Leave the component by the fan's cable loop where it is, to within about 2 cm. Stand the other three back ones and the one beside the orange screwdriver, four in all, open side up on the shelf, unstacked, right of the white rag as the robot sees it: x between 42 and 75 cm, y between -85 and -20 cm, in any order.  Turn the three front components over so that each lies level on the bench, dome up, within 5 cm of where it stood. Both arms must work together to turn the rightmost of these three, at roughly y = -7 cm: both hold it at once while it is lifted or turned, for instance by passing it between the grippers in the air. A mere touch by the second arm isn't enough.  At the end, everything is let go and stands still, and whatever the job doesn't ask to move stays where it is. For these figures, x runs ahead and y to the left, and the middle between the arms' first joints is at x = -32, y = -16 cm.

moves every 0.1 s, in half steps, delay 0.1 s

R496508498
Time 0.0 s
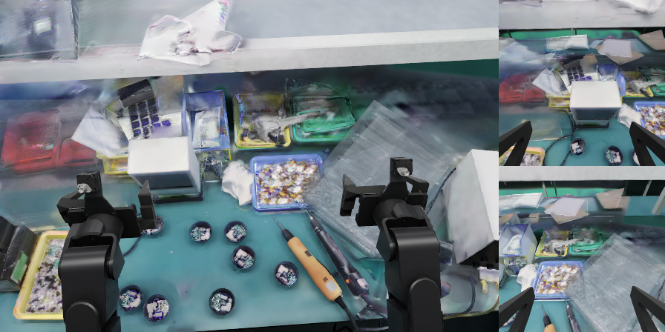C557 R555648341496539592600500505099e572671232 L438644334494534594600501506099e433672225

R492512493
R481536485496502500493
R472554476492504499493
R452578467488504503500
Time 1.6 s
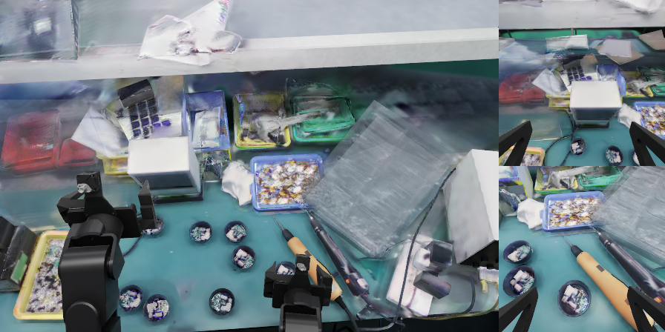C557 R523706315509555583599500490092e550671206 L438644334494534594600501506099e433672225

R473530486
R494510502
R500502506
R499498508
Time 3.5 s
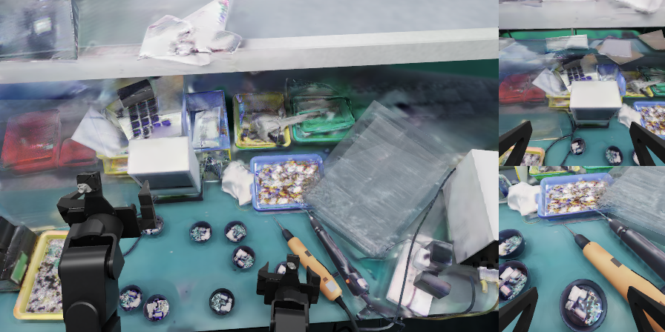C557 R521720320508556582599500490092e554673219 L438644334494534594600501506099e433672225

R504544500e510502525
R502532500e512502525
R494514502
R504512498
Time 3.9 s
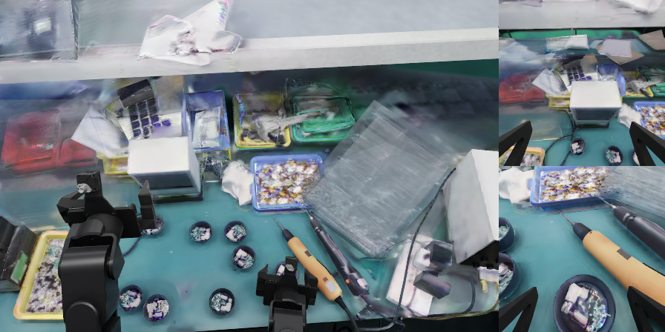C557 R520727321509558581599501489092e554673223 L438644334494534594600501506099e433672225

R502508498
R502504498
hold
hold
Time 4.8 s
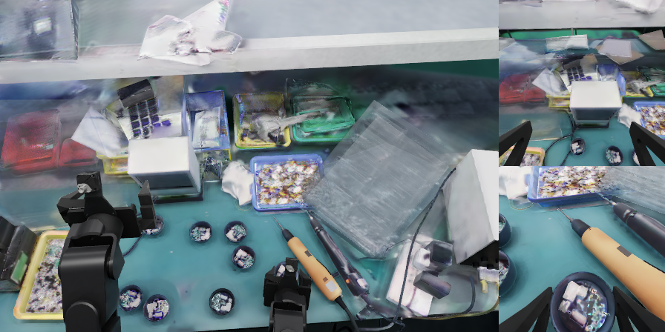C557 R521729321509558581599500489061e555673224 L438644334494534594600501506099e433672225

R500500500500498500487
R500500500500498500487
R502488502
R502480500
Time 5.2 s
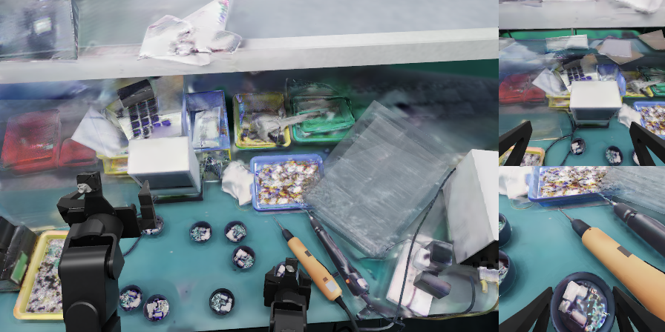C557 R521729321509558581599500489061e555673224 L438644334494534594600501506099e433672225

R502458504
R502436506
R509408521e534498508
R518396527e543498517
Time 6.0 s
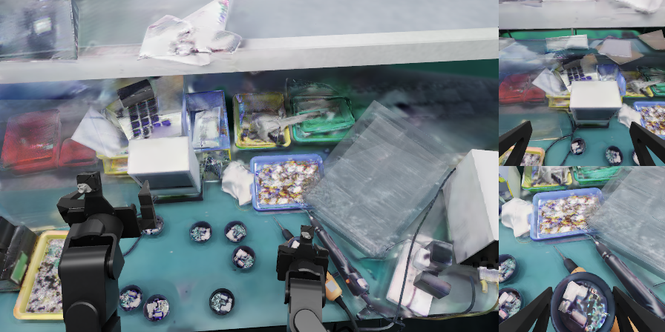C557 R528703330509562578599499489061e566672231 L438644334494534594600501506099e433672225

R557374578510502501490
R555376576510502501490
R551376576508502501490
R555376576508502501490
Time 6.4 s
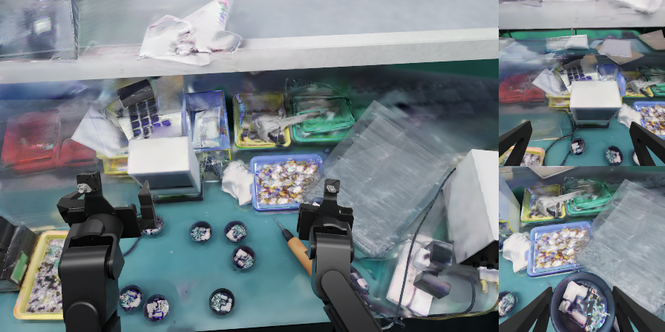C557 R539682345509561579599499489061e574669245 L438644334494534594600501506099e433672225

R555374576508502501490
R555378572506502502490
R553380572508500503490
R554382570506502500490
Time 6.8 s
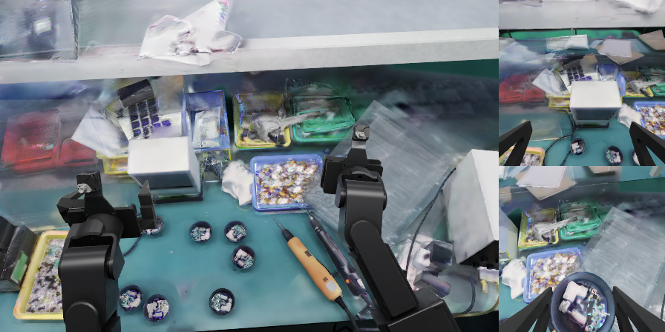C557 R549659360510560580599499489061e581661262 L438644334494534594600501506099e433672225

R558388570
R555390574
R559396572e519440571
R559400570e518436567
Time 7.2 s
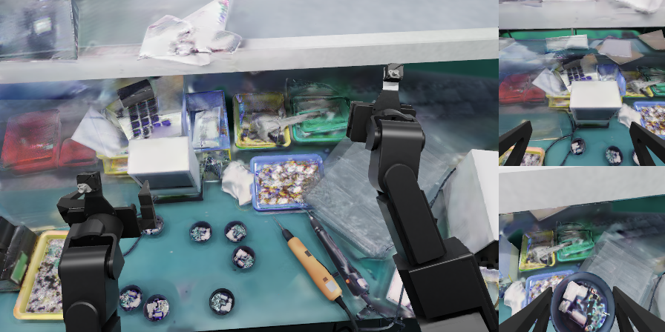C557 R559636374510558581599499489061e586650278 L438644334494534594600501506099e433672225

R557408572
R559410576
R556428586
R550444594
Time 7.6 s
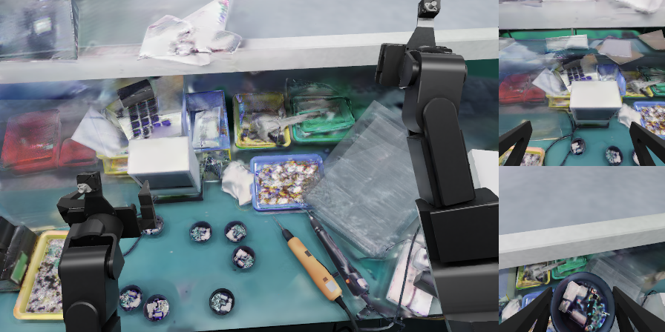C557 R569616389510557582599499489061e589635292 L438644334494534594600501506099e433672225

R544476599496504502490
R537494601496504504490
R520518598492502503490
R510528593492502503490
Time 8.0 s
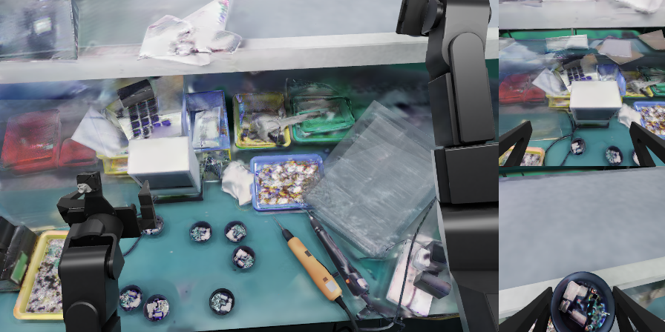C557 R580607409512554583599499486061e589620302 L438644334494534594600501506099e433672225

R487540577492498503490
R484548561490498503490
R487550541492498501490
R484546529492500501490
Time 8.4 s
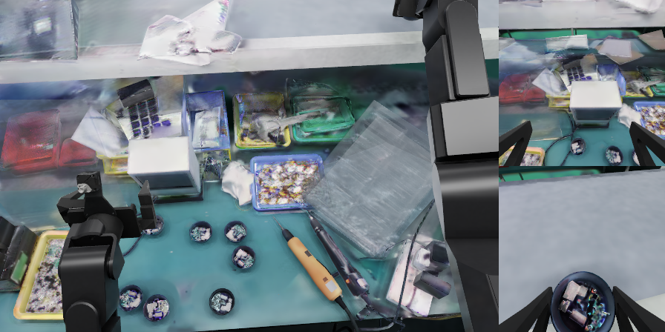C557 R582611423512555582599499486061e584608309 L438644334494534594600501506099e433672225

R483536517494498502490
R477526511
R482516505
R482510505
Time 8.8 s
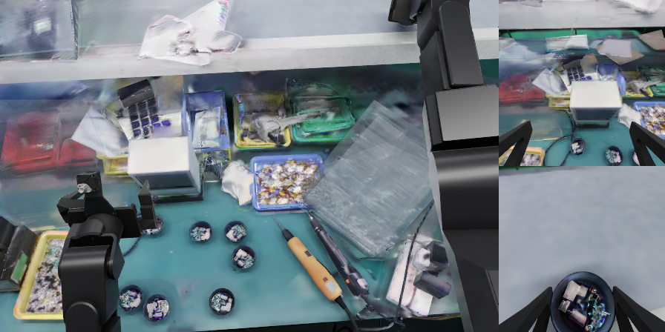C557 R582616426512558581599499485061e582604311 L438644334494534594600501506099e433672225

R478506505
R478504503
R478502503
R478500503
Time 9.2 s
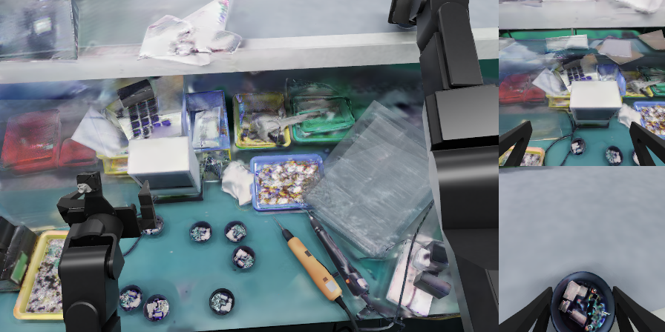C557 R583617426513558581599499485061e581604311 L438644334494534594600501506099e433672225

R478500503
R482500503
R490500501
hold
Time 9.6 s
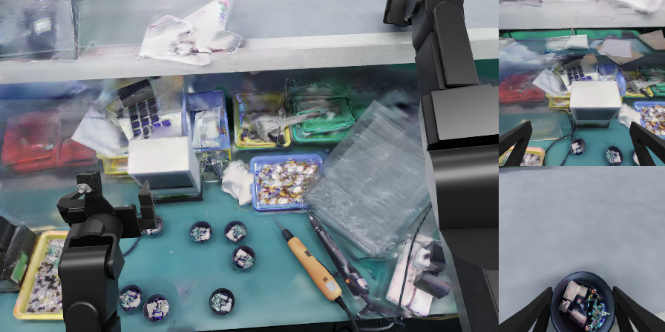C557 R580618427511558581599499487061e580604312 L438644334494534594600501506099e433672225

hold
hold
R500500500500500500521
R500500500500500500521
R500500500500500500515
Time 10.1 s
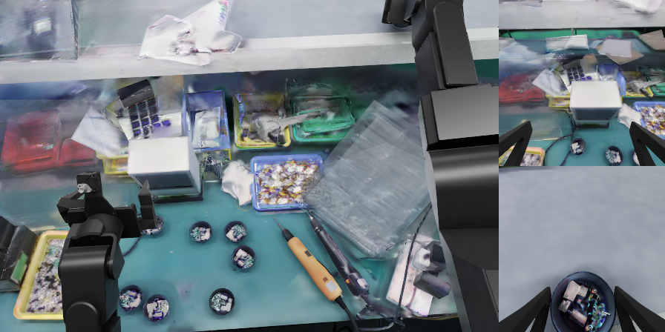C557 R580618427511558581599500487071e580604312 L438644334494534594600501506099e433672225

hold
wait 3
R500496498
R500492496
R501482490
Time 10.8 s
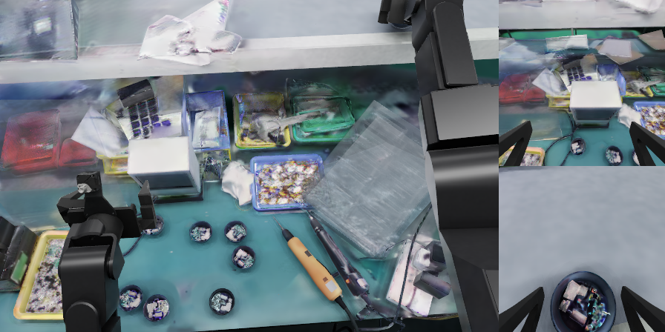C557 R580617427511558580599500487079e580604311 L438644334494534594600501506099e433672225

R503476482
R507474462
R512486445
R523492423
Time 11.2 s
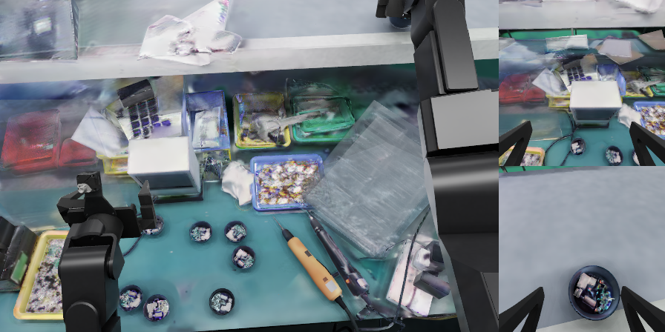C557 R576612422509559580599500489079e582609310 L438644334494534594600501506099e433672225

R524486409506502500500
R511498400508500499500
R499512396508498499500
R480536402504494498513
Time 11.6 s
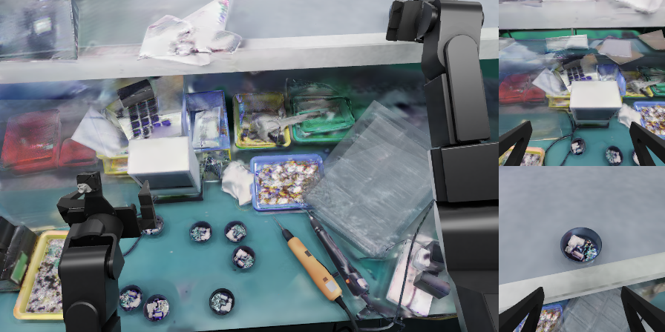C557 R577614404510559580599500488079e589624300 L438644334494534594600501506099e433672225

R472548412504494498513
R453564427504492498508
R438580436502490498500
R426594441498490498500
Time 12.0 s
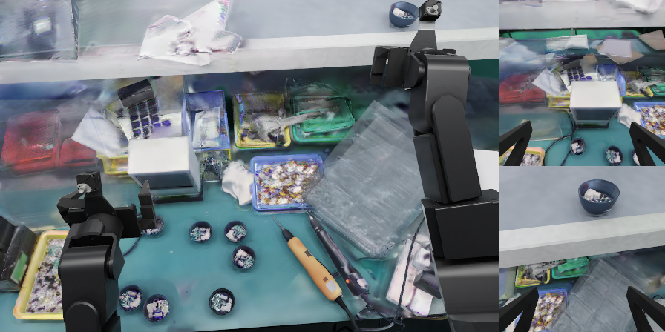C557 R570625389506558581600500493091e590639288 L438644334494534594600501506099e433672225

R407600446498486500500
R403602447498486500500
R413604446496488498500
R411604446496486498500
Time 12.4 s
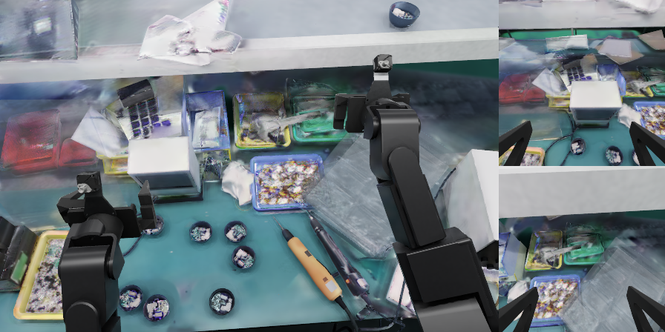C557 R553644379499559581600500501091e584651278 L438644334494534594600501506099e433672225

R414604444496488500500
R414606444496488500500
R414606444496486500500
R415610446494488498500
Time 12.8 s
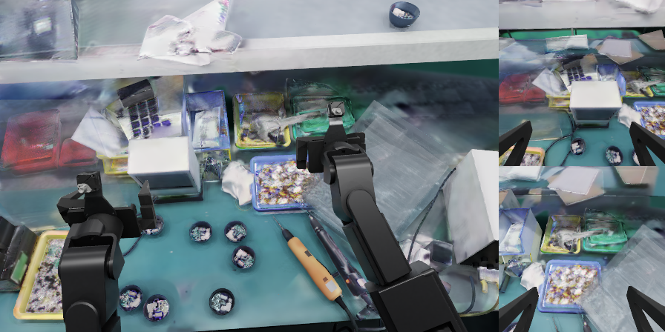C557 R534662370491558581599500511091e577660269 L438644334494534594600501506099e433672225

R419616447492490497500
R415622444492488497500
R418622442492488497500
R420624441490488497500
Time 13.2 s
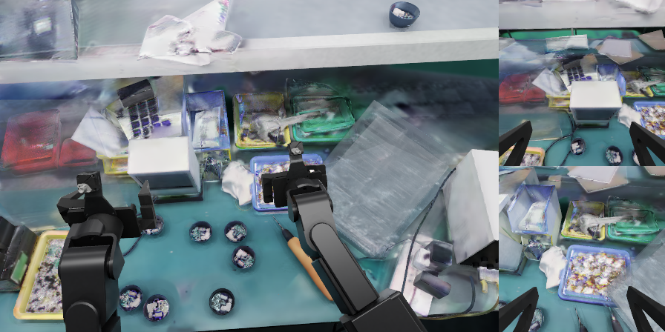C557 R516681361484558580598500520091e568666261 L438644334494534594600501506099e433672225

R420622441490488495500
R424618443490488495500
R429612445492490495500
R447596454492492495500
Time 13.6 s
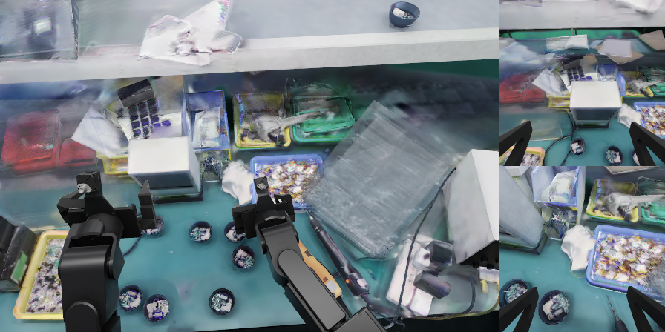C557 R500699352477559578596501528091e560669256 L438644334494534594600501506099e433672225

R457584459490494495500
R476560470494496496500
R484544475494498498500
R497530482
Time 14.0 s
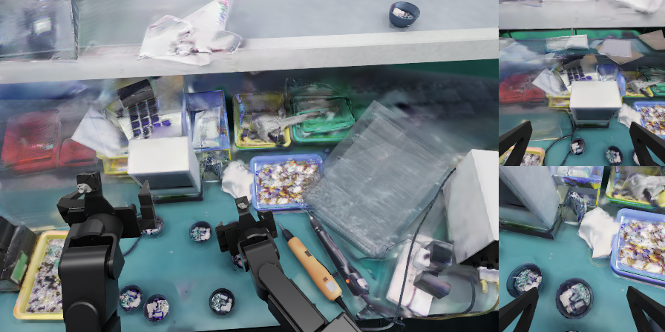C557 R491711347475561575595500531091e554669255 L438644334494534594600501506099e433672225

R503522486
R505516488
R505516488
R505516488
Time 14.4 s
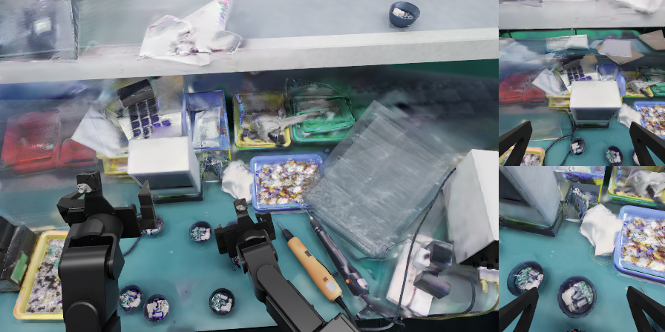C557 R490712347475561575595501532091e553669255 L438644334494534594600501506099e433672225

R505514490
R504506496
hold
hold
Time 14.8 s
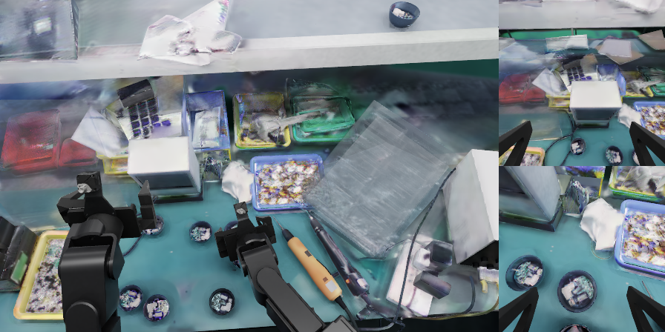C557 R491714345475562574595500532091e553670254 L438644334494534594600501506099e433672225

hold
R500504502
R498508504
R493522508
R487528513
R485538517
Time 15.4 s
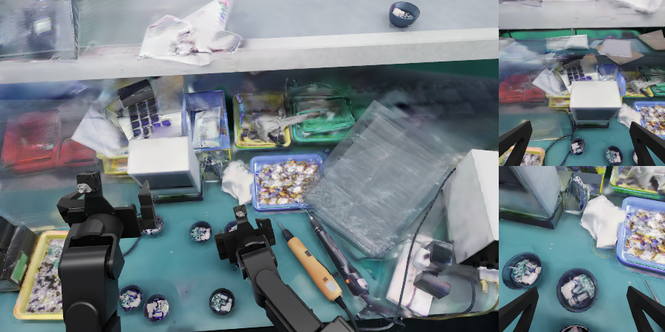C557 R490717345475562574595500532091e552670255 L438644334494534594600501506099e433672225

R486538525e483484545
R491538521e485484545
R493536518500496494500
R493530510
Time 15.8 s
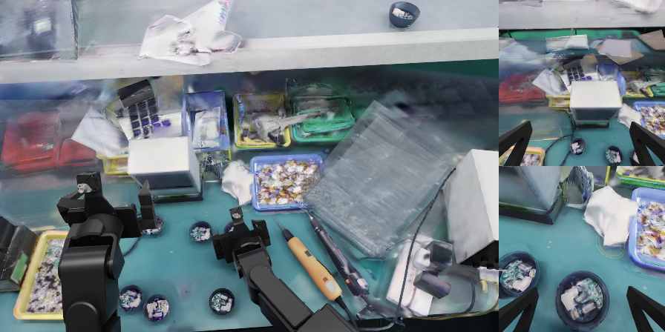C557 R488725348475562575595500532091e549668260 L438644334494534594600501506099e433672225

R494522506
R495510508
R497502512
R495494512
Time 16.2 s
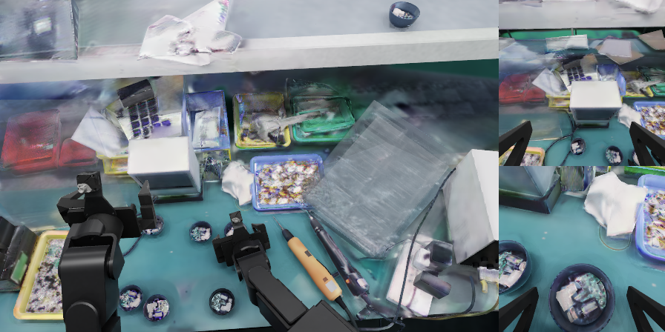C557 R488730347476563574595499532091e547667262 L438644334494534594600501506099e433672225

R495490512
R495488512e503494516
R495488512e503494516
R497486516
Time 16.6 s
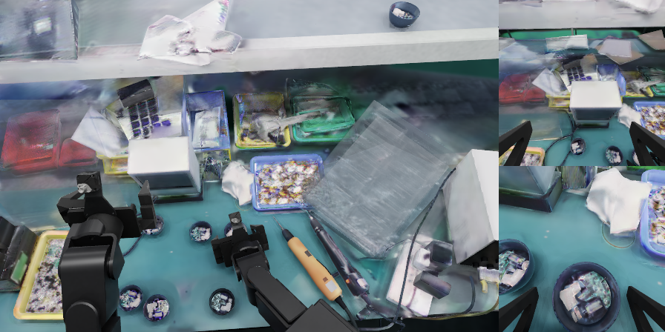C557 R486730347475563573595501532091e547667263 L438644334494534594600501506099e433672225

R501492512
R506498504
R504502500
hold
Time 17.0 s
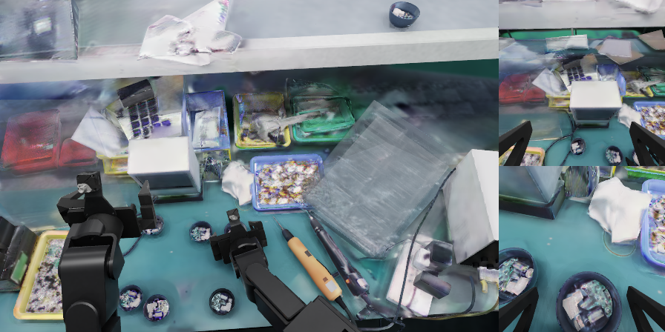C557 R486729349474562574594500533091e547666264 L438644334494534594600501506099e433672225

R500500500500500500460
R502500500500500500460
R502500500500502500470
R502500500500500500487
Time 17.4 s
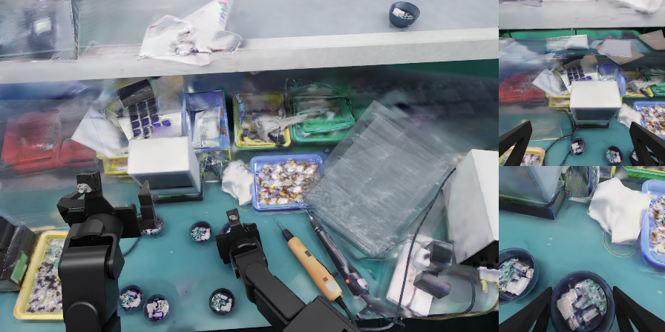C557 R486729349474562574594500533061e547666264 L438644334494534594600501506099e433672225

R500500500500500500488
R502500502500500500488
R500492500
R502482502
R504458504
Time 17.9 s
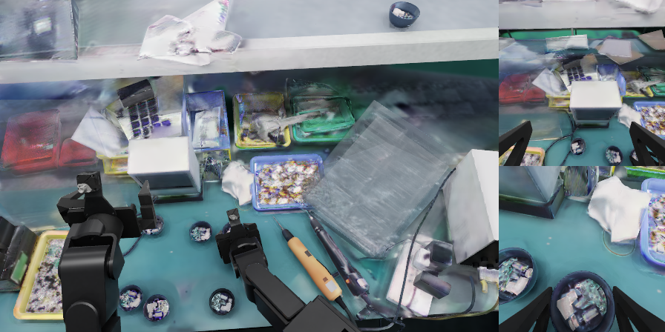C557 R486729349475563574595500533060e547666264 L438644334494534594600501506099e433672225

R506436504
R515404511506502502490
R525392514506506504490
R538378527508506505490e554494508
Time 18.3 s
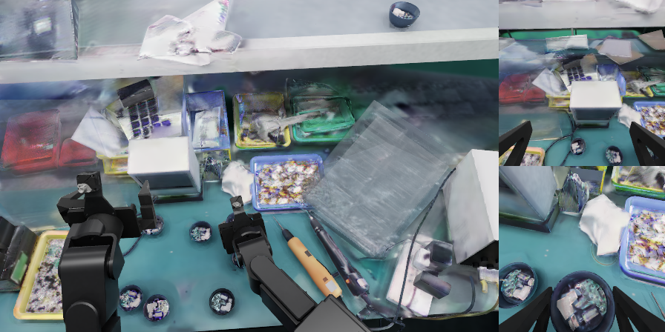C557 R490716351477564573595499530060e553666264 L438644334494534594600501506099e433672225

R550374535506508504490e555488520
R561370546508508503490
R559358554510510505490
R563360552510510505490
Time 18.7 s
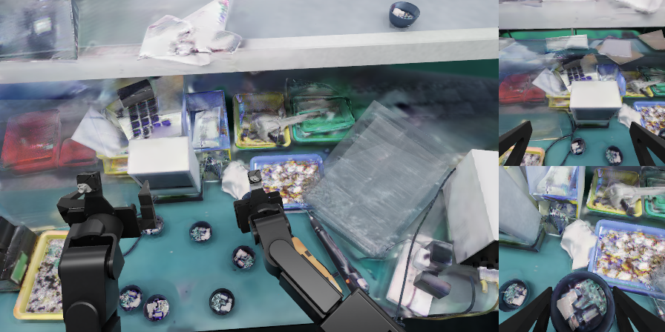C557 R501696356482565573597499525060e563664267 L438644334494534594600501506099e433672225

R569364553510510503490
R573366553508512503490
R573362553508512503490
R571362551508512503490
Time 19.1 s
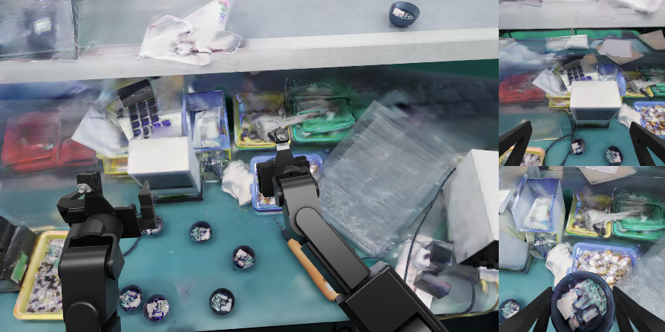C557 R514672366487565575598500518060e571658275 L438644334494534594600501506099e433672225

R573366549508512501490e523462544
R573370549508512501490e521460543
R571374547506512502490
R573374547506512500490
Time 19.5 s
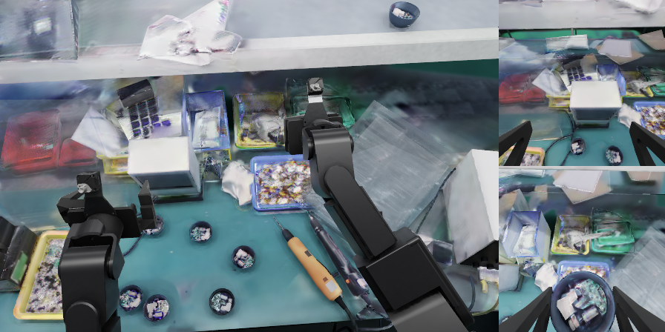C557 R528649375493564576600499509060e576650284 L438644334494534594600501506099e433672225

R575372547506512502490
R571382549504512502490
R575390553504512500490
R572412567502510500490
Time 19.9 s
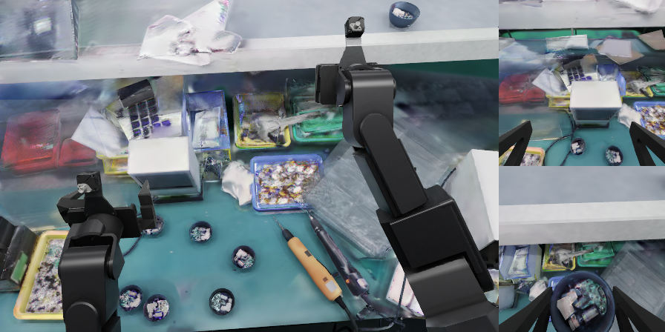C557 R541624385498562578600500502060e581637295 L438644334494534594600501506099e433672225

R571428579500510500490
R560458592496510500490
R553478602496508502490
R539508601494506502490
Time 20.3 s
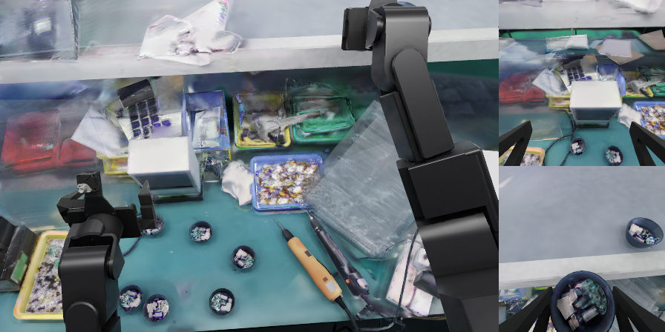C557 R553609401502560580600499499060e582622304 L438644334494534594600501506099e433672225

R532522598494506502490
R505536580492502503490
R498540566492500503490
R495544546492500503490
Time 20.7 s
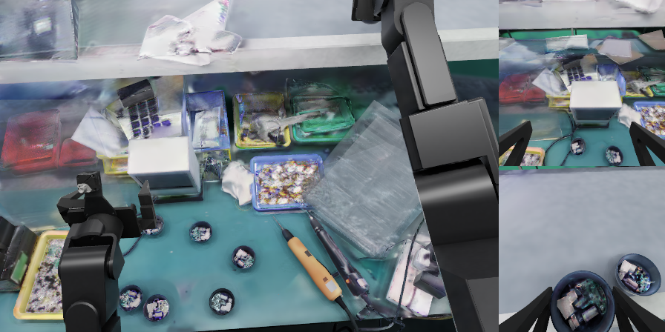C557 R559609418504559580600498496060e579610310 L438644334494534594600501506099e433672225

R496546532492502501490
R491536519
R487530509
R488516503
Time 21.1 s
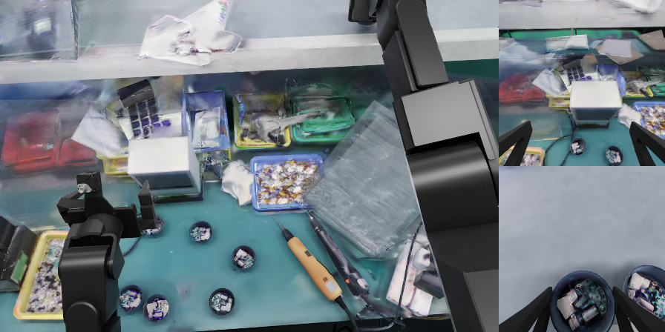C557 R560616425504561579600499495060e575604313 L438644334494534594600501506099e433672225

R486510503
R484504503
R484504501
R484500501
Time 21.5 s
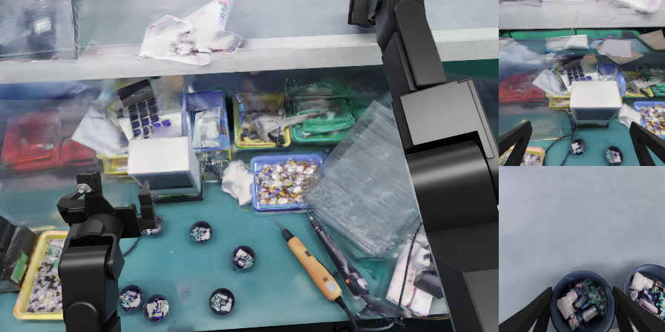C557 R561618426505562578600499495060e574604314 L438644334494534594600501506099e433672225

R484500501
R488500499
R494500500
hold
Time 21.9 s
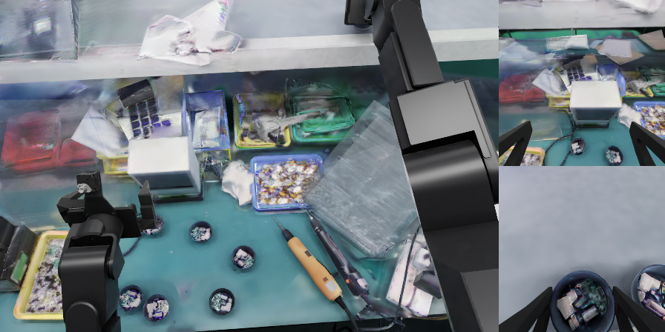C557 R559618426504562578600499496060e573604314 L438644334494534594600501506099e433672225

hold
R498500500500500500521
R498500500500500500521
R498500500500500500515
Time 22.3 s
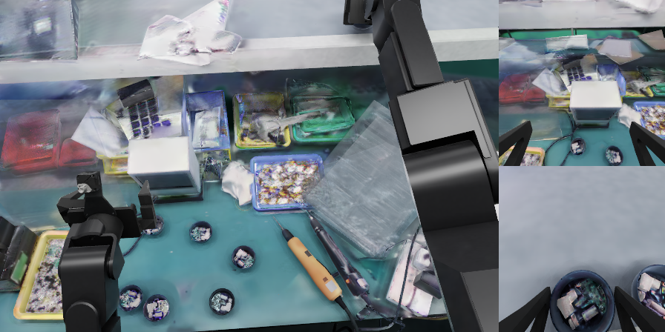C557 R559618426504562578600499496064e573604314 L438644334494534594600501506099e433672225

hold
hold
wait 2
R500496498 L504508502498504502500
R500492496 L506516502496506502500
